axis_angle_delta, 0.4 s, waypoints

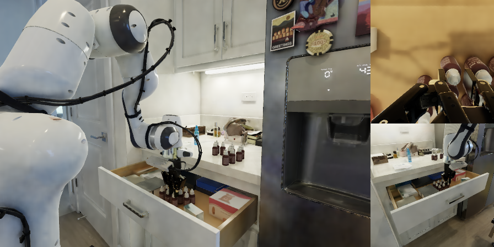R 564 -25 -130, 3 -1 -100, 38 92 0, 29. Camera -183 -369 278, 93 36 -12, 36 -93 0

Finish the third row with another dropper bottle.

position: 0.4 -0.2 8.0; rotation: -0.90 0.30 -0.32 0.3; gripper: 2.9
